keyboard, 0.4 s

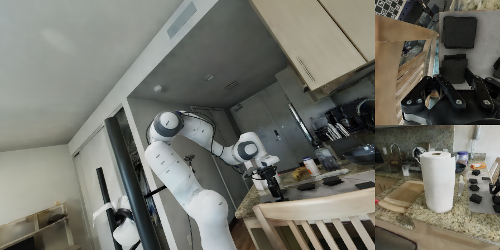R 342 326 781, -1 100 -3, 56 3 83, 49. Camera 346, 9 -22 97, 93 38 0

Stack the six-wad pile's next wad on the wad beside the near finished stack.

> x11
